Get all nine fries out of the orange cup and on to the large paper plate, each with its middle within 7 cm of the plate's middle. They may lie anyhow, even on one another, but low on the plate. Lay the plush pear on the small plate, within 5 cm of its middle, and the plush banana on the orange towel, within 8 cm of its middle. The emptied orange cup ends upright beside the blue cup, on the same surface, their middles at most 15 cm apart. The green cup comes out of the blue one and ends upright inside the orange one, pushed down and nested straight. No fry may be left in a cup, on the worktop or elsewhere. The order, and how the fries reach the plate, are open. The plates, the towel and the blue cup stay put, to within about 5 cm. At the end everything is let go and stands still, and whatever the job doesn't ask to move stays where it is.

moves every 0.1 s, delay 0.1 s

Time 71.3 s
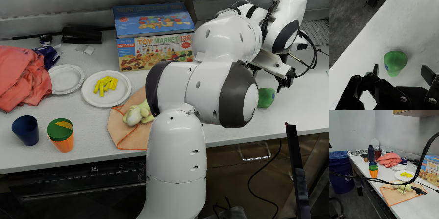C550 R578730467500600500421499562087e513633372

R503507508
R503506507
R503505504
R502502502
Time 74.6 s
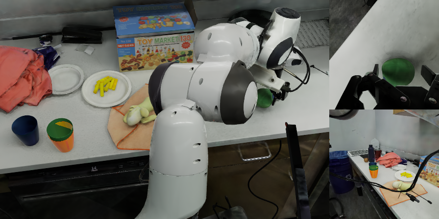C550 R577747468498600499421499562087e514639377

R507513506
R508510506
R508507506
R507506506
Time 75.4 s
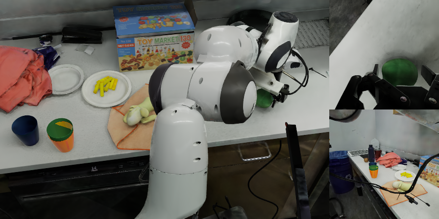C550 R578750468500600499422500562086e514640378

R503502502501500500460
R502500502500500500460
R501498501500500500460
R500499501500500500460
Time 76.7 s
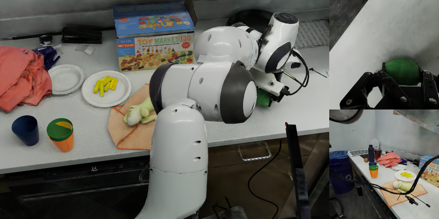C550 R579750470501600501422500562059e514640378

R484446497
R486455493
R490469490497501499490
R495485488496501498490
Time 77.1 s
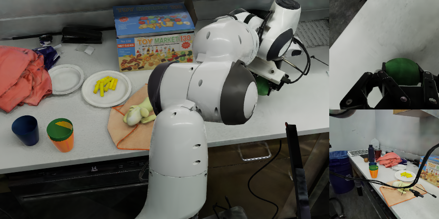C550 R576738473499600503421497561059e514637376

R499495487496502498490
R500498487496502498490
R500498488496502498490
R499498490497502498490
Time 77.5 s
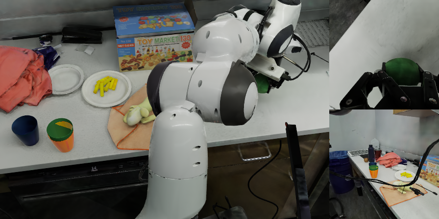C550 R576736472499600502421498561059e513636375

R498498493
R497498495
R498498496
R499498497
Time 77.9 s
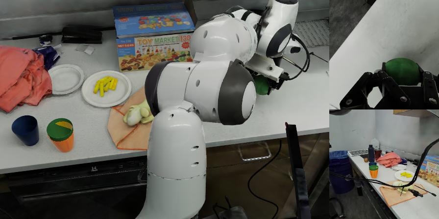C550 R576736470501600500422501562059e512636374

R500498499
hold
hold
hold
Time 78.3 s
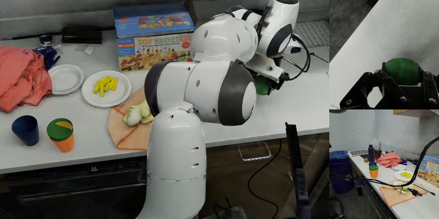C550 R575735469500600500422500562059e512635374

R500501501
R500501502
R500501502
R500501502
R500501502
R500501502
R500501502
R501501502
hold
R501501501
R486501504501495500490
R472501506501491500490
R464501506501489500490
R456499504501487501490
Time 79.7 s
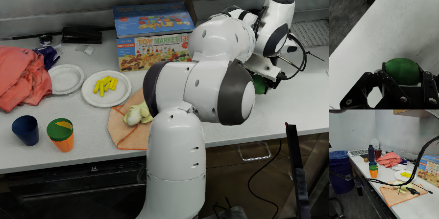C550 R571736471500600500419500559059e511635373

R454497502502485501490
R454496501502485501490
R454496500502485501490
R453496499502485501490
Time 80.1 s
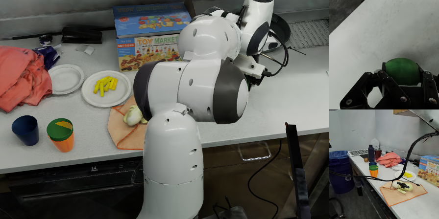C550 R558736474500600501412499548059e507633372

R455497499502485501490
R454497499502485501490
R454497500502485501490
R456497500502485501490
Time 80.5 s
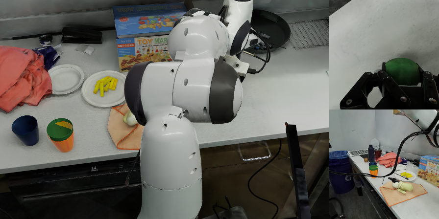C550 R543736476499600502406498535059e504630369

R456497500502485501490
R456497500502484500490
R457498500502485500490
R456498501502485500490
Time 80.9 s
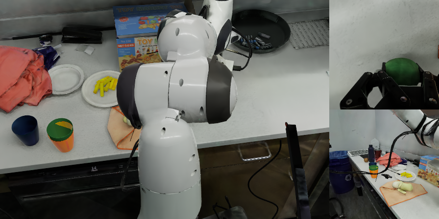C550 R529736478498600504402497520059e501629367

R456498501502485500490
R458498501502485500490
R458498501502485500490
R458498502502485500490
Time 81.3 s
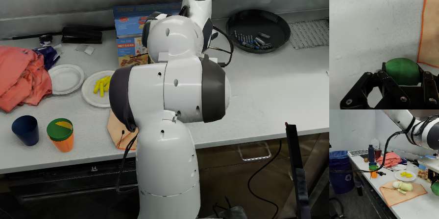C550 R514736480498600505400497506059e498628366

R459498502502485500490
R458499503502485500490
R458499503502485500490
R459499504502485500490
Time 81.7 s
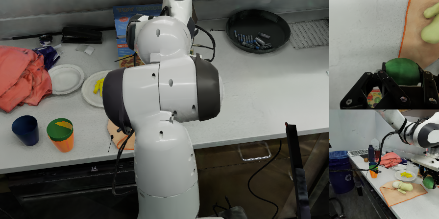C550 R500736481496600507400497491059e495628366

R459499505502485500490
R459499506502485500490
R460499508502486499490
R459500510502485499490
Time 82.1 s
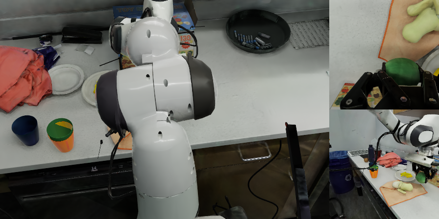C550 R485736482495600508403497476059e492628366

R458501511503485499490
R459503513502485499490
R459504514502485499490
R459505515502485499490
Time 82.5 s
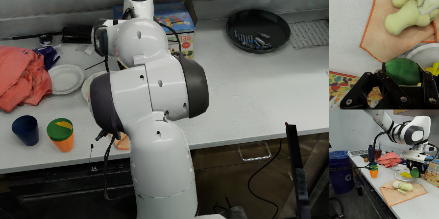C550 R471735483494599509407498462059e489629366

R460505516502486499490
R459506516502486498490
R458506517503485498490
R458506517503485498490
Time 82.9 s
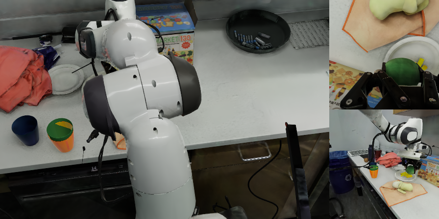C550 R457736484493599510414499450059e485631368

R457506517502485499490
R457506517502485499490
R458506517502486498490
R457506517502486498490
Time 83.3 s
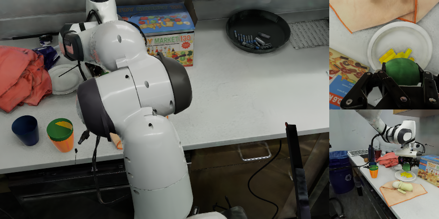C550 R443736487492599512422502437059e482634370

R456506516502485498490
R457506515501485498490
R457506515501485498490
R457507515501485497490
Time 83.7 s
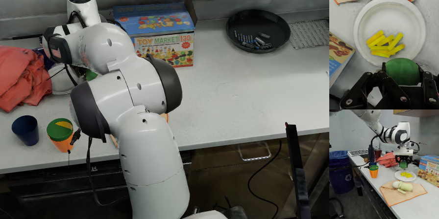C550 R429737489491599515432505427059e477639373

R457507515501486497490
R457510515501486497490
R459513515500486498490
R463515514500487498490
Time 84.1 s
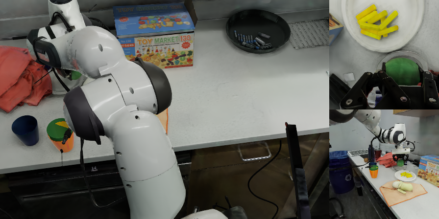C550 R415738491491598516443508418059e472645376

R473513513500490498490
R484517511500493498490
R492520509499496498490
R497519507499497498490
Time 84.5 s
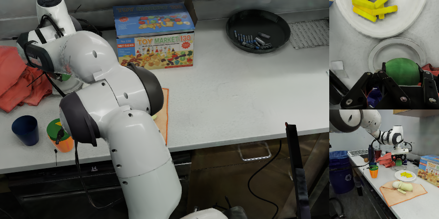C550 R407741493490598516450509414059e469651379

R500518506
R500516505
R500514505
R499514506
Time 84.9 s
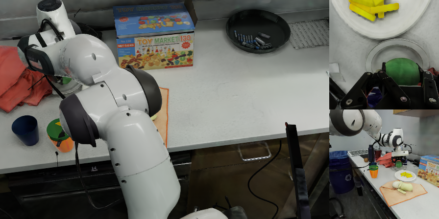C550 R406746493491598515451509413059e468654381

R499514506
R499514506
R499512506
R499509506
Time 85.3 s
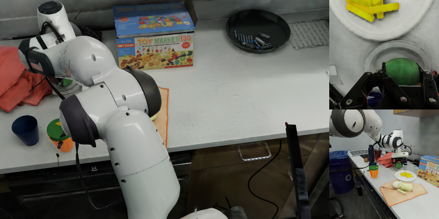C550 R406748493491599515451509413059e468655381

R499507506
R499505506
R499504506
R499504506
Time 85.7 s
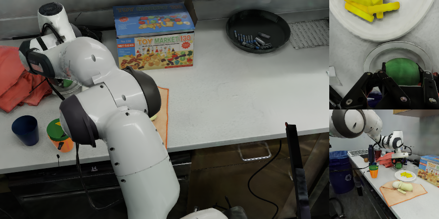C550 R406749493491598515451509413059e467656382

R500504505
R500504504
R501502502
hold
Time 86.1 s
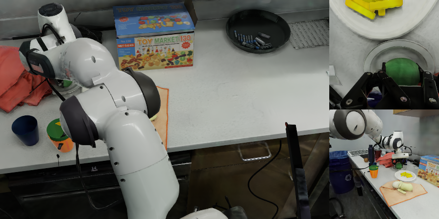C550 R406750494491598515452509413059e467657382

hold
R502499500
R502499499
R502500499
hold
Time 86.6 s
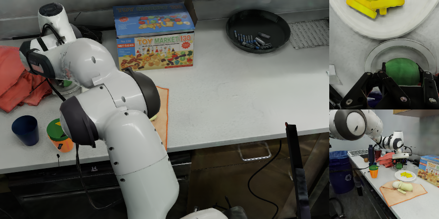C550 R406750495491598516452509413059e467658383

hold
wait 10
R500500499500500500518
R500499499500500500518
R500499499500500500518
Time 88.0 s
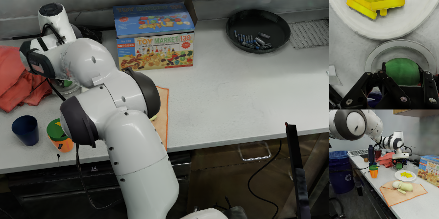C550 R406751495491598515452509413062e467658383

R500499499500500500512
hold
hold
hold
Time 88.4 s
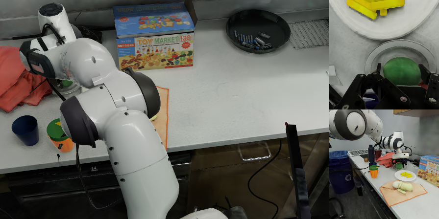C550 R406750495491598515452509413077e467657382

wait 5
R502487497
R503475496
R507458488
R511445480
R517447471
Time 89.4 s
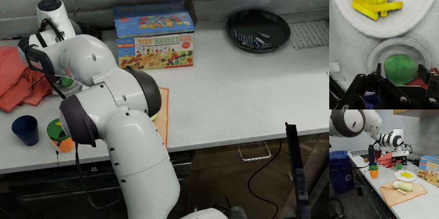C550 R407743494491598516452510413077e468653380

R521454464
R521469464
R519481467
R514491477
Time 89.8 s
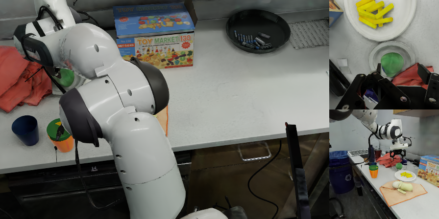C550 R411729486491598516452510413077e472641373

R508498487
R503501496
R500502501
R498502504
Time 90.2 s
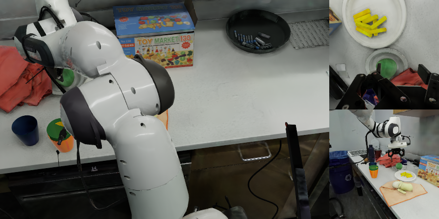C550 R414727480493599514452509412077e474636369

R498501506
R498500505
R498500503
R497500502
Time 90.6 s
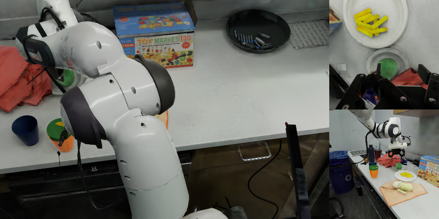C550 R414728481492598515452510413077e474636369

R497500500
R498500500
hold
hold
